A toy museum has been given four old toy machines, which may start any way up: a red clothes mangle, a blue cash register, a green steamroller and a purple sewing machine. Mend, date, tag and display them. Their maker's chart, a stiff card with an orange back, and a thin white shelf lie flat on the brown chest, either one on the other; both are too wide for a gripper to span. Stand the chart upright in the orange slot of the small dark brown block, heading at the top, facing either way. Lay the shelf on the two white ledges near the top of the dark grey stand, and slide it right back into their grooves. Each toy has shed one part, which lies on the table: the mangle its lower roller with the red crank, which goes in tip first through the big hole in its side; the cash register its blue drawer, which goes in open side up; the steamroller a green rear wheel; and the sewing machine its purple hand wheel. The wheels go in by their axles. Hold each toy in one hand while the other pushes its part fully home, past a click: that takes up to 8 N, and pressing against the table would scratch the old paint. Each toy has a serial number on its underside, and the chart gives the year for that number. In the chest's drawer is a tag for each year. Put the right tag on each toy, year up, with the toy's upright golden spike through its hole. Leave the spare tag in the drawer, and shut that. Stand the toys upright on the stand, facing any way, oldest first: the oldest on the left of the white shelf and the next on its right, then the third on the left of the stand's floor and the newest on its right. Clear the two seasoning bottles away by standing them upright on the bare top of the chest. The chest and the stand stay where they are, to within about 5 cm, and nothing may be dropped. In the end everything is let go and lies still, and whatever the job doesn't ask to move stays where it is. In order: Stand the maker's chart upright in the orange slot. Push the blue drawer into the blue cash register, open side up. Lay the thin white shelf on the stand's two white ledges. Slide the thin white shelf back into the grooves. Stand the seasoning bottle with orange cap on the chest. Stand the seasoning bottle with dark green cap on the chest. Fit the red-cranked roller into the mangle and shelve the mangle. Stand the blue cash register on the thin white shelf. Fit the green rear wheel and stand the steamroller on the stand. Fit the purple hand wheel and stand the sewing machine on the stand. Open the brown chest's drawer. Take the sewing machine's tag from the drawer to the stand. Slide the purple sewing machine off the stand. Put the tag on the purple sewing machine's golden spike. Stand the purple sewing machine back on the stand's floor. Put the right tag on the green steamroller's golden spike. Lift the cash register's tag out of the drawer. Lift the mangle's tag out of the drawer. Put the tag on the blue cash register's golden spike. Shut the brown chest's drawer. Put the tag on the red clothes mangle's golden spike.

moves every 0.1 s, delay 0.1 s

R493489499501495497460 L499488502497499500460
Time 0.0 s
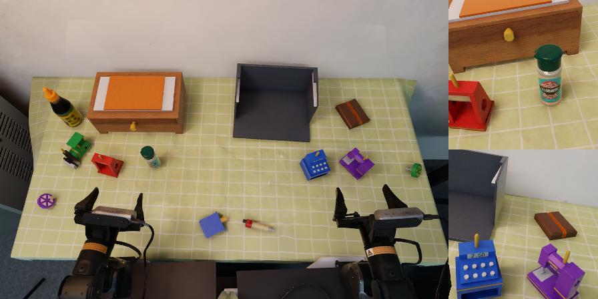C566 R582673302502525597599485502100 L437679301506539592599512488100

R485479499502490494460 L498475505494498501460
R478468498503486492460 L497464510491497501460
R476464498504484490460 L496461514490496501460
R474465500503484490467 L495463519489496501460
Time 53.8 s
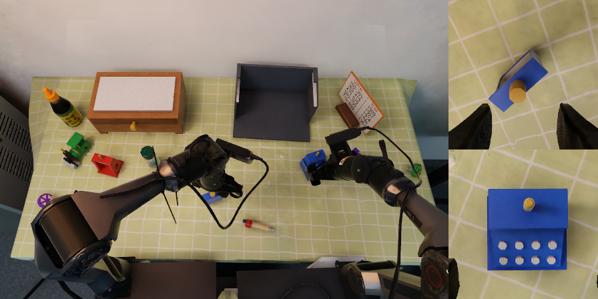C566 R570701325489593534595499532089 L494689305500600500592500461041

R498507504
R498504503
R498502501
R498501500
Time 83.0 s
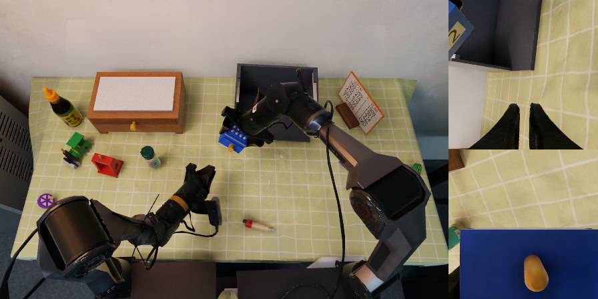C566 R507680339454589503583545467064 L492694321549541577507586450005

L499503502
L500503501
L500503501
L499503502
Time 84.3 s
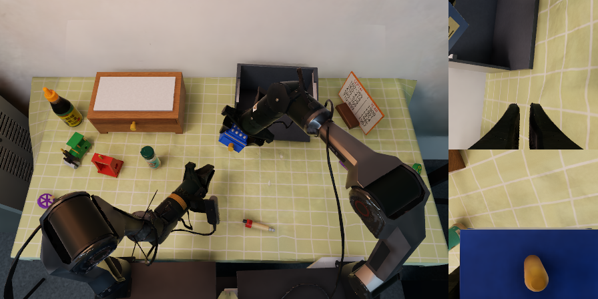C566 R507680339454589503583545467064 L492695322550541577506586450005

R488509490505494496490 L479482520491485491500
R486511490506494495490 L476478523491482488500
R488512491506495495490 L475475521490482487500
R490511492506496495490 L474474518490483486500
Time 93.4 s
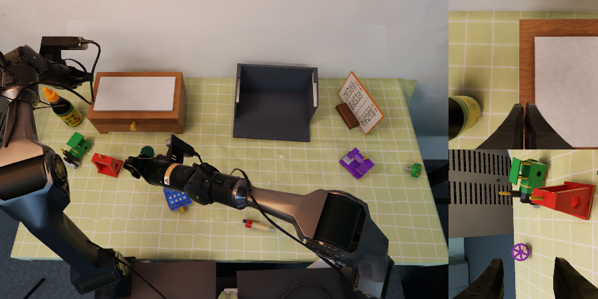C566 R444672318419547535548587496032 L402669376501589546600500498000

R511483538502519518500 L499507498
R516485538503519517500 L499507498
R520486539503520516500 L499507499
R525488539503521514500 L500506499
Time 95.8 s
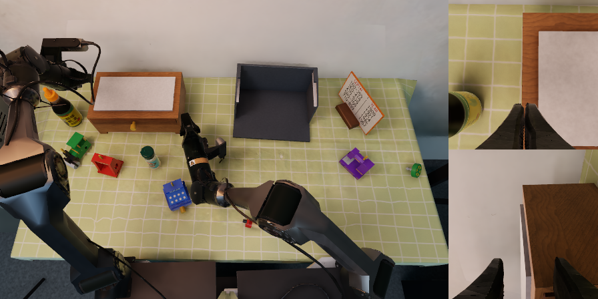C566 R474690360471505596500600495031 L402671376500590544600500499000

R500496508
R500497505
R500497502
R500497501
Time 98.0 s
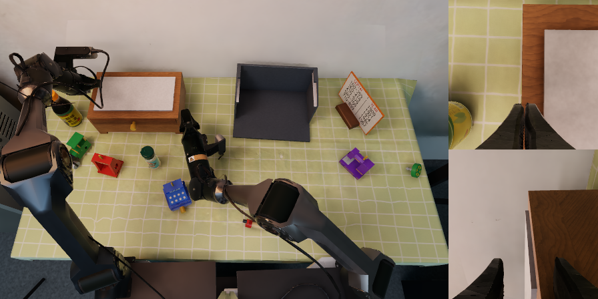C566 R474689363473503596500600497031 L401684381501591541600499500000

L502510509
L502510507
L502510506
L502510505
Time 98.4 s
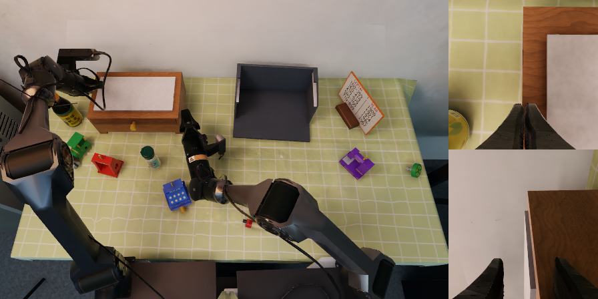C566 R474689362473503596500600497031 L401688382501591542600499499000

L503508505
L502508505
L502508506
L502506505
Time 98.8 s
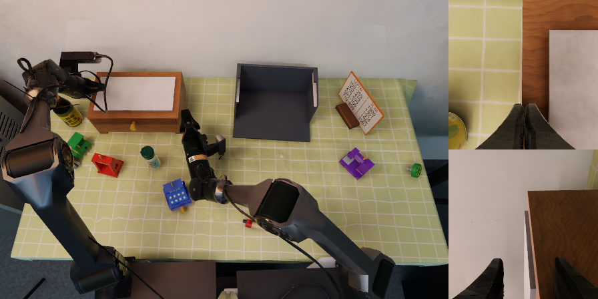C566 R474689362473503596500600497031 L401691382501591542600499499000

L502504505
L503503504
L503503504
L503503504
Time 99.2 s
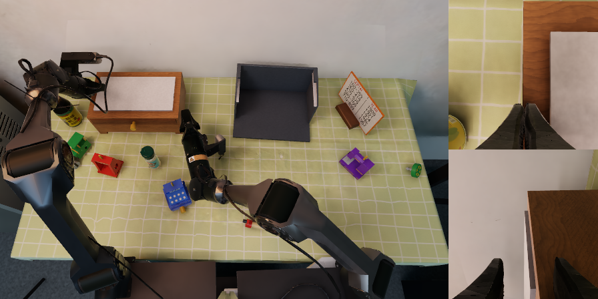C566 R474689362473503596500600497031 L401691383501591543600500499000

L503503503
L502503503
L502503501
L501503500
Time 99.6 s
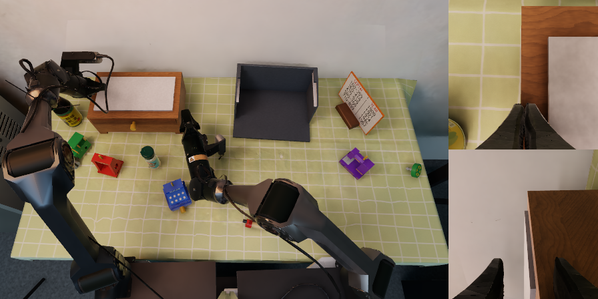C566 R474689362473503596500600497031 L402691383501590544600500499000

L501503500
L501503499
L501503499
L509502499
L518502499
L526502499
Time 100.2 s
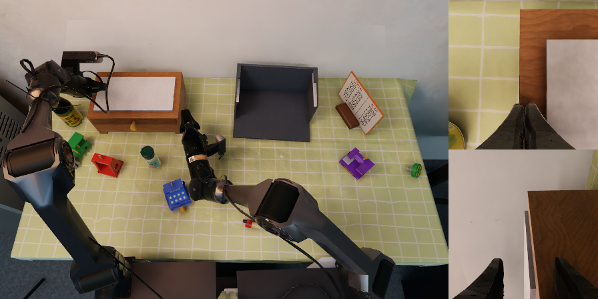C566 R474689362473503596500600497031 L402691384501589545600500499000

L531502498
L532502496
L533502495
L530502494
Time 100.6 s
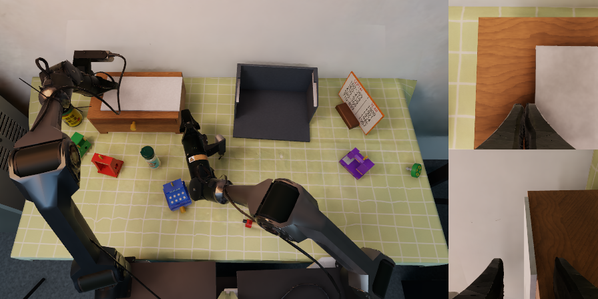C566 R474689362473503596500600497031 L410691385500589546600500499000

L527502494
L519502494
L511502494
L507502494
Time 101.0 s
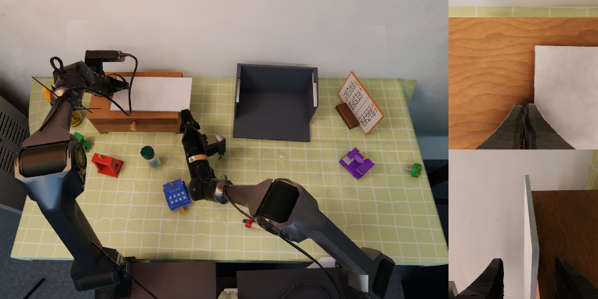C566 R474689362473503596500600497031 L417691385500589546600500499000

L505502494
L500494494
L495486494
L490479494
L485473496
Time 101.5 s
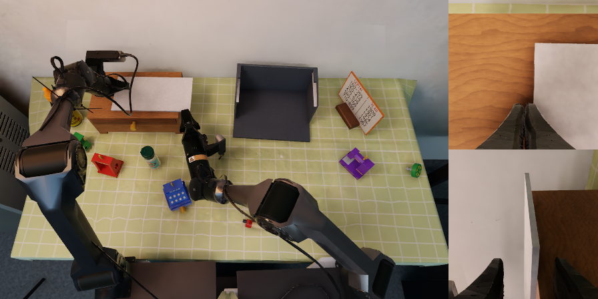C566 R474689362473503596500600497031 L418691384501590543600499498000

L486474500
L487477503504499501500
L490480504504499501500
L491481504504499501500
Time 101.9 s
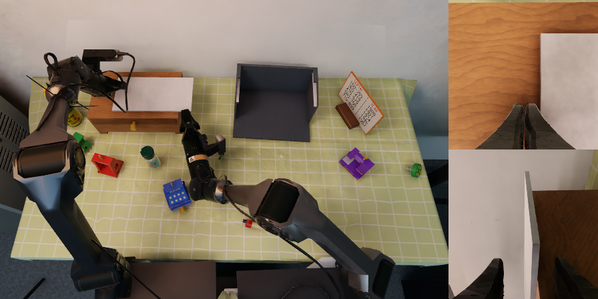C566 R474689362473503596500600497031 L416689382502592540600498498000

L491481504504499501500
L491481505505499501500
L493484504504499501500
L496488503503499501500
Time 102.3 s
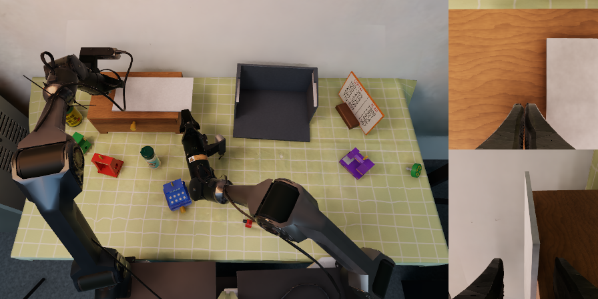C566 R474689362473503596500600497031 L415687383502591541600499498000

L498493502
L499498500
hold
hold
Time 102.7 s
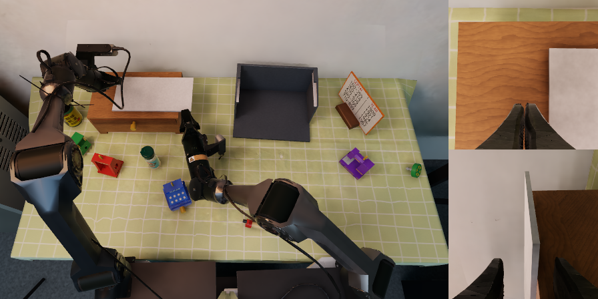C566 R474689363473503596500600497031 L414684383501590543600499498000

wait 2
R500501507
R501501513
R501502515500501501500
R498504514
R496507511
R494507509
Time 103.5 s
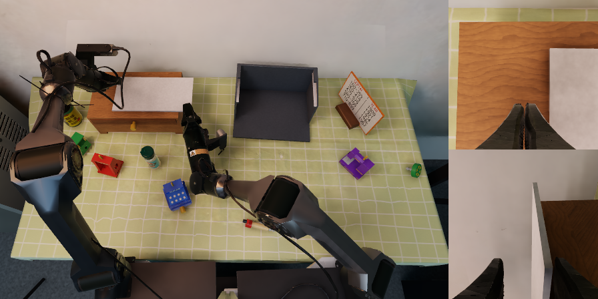C566 R475688367474501597498600498031 L414684383501590543600499498000

R494507509
R495507506
R496507506
R496506507
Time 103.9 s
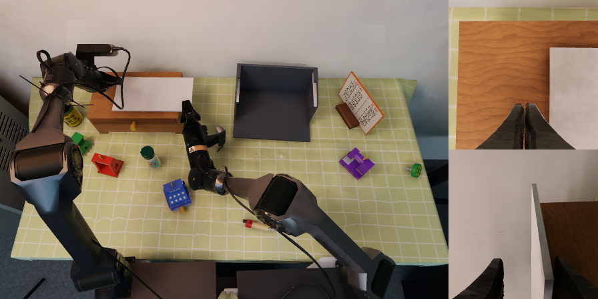C566 R474688369474501597498600498031 L414684383501590543600499498000

R496506506
R496506504
R496506502
R496506501499499498468
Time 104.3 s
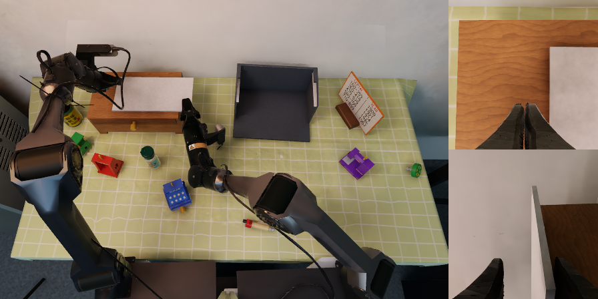C566 R474688371475501597498600498031 L414684383501590543600499498000

R497506501499499498468
R497506501499499498483
R498502501499500499495
R498499501500500501495
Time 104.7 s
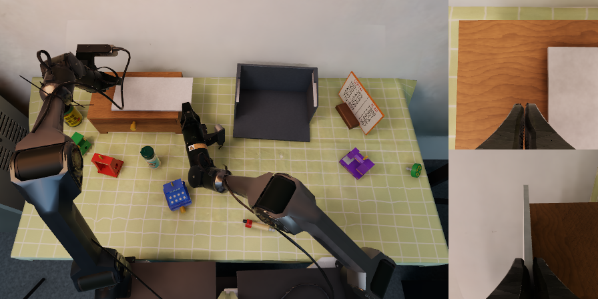C566 R473690371474503596500600497005 L414684383501590543600499498000

R499499500500500501495
hold
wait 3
R502487499 L497491495501500500500
R503474499 L494482489502500500500
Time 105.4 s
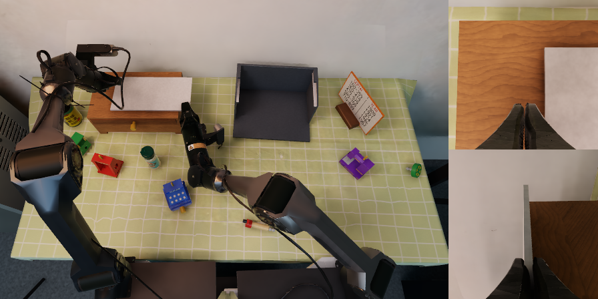C566 R473690371473503596500600497005 L414684383501590543600499498000

R512465497499500501495 L498480478505500501500
R520459496 L504482470507500501500
R528461495498501501495 L510486465508500501500
R532465494 L511487465508500500500
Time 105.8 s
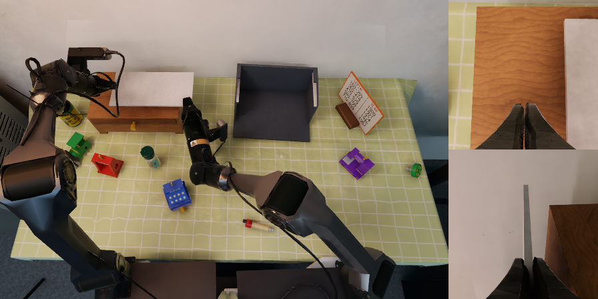C566 R476681370473504596500600495005 L413678375499588548600501500000

R534470491497501501495 L511487466508499500500
R535473489497501502495 L511488466509499501500
R536475488497500502495 L511488465509499501500
R536477487497500502495 L511488465509499501500
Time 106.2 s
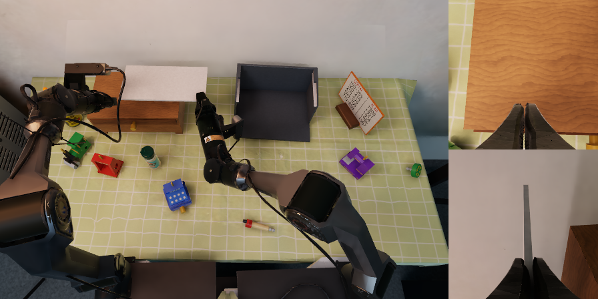C566 R487671367474507596499600492005 L416674362498583555600502501000

R537479485 L512487465509500501500
R536480484498500501495 L512487465509500501500
R536482483 L512488465508500501500
R537484482498500501495 L512488465508499500500
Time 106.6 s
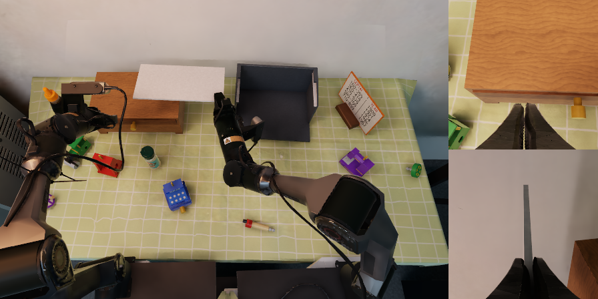C566 R499665362475511596497599488005 L419669349496577563600503502000

R538487484 L512488465508499500500
R539489486499500501495 L512488465508499500500
R540491493 L512488465508499500500
R541493499501500502495 L513489465508499500500
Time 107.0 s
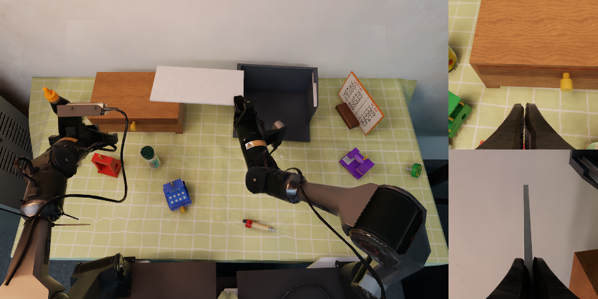C566 R512662357476513596496599486005 L422665336494571570600504504000

R541495506 L513490464508500501500
R540497510 L513490464507500501500
R539500511 L513491463506500501500
R539502510 L512493463505500500500
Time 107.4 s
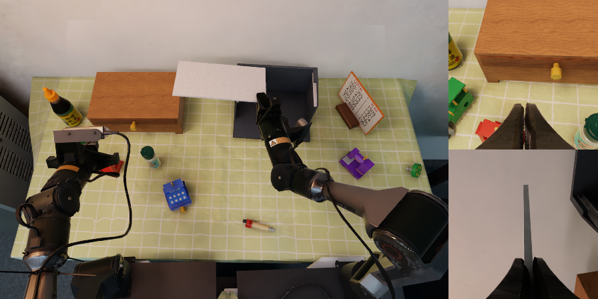C566 R526661359477512597494599486005 L425660324492562578600505506000

R539505507500499501495 L510496466504500500500
R539506504499499501495 L509497471503500500500
R539508501498499501495 L507500482
R539510498497499501495 L503502491
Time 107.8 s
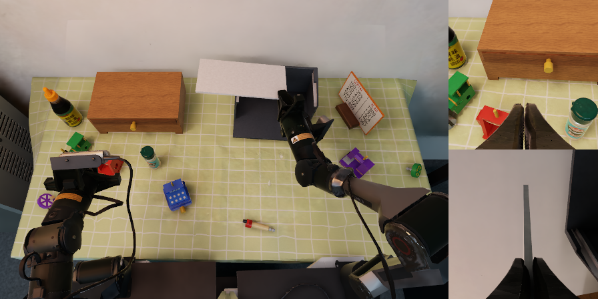C566 R540664362477513596493599485005 L428657314491556583600505507000

R538513495496499501495 L502504497
R535514493495499501495 L502504499
R523509494496499501495 L502503499
R519508493497499501495 L502503499
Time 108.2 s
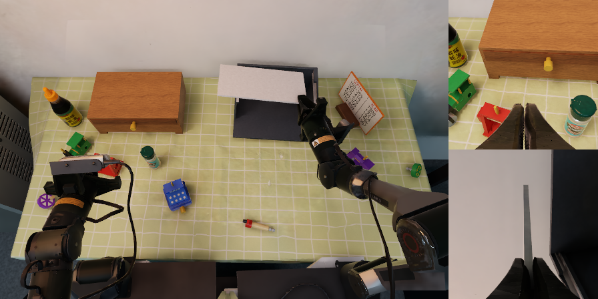C566 R553669361477518596491597479005 L428657312491555583600505508000

R517507493497500501495 L502503500
R517508492497500501495
R514507493
R510504494498500500495
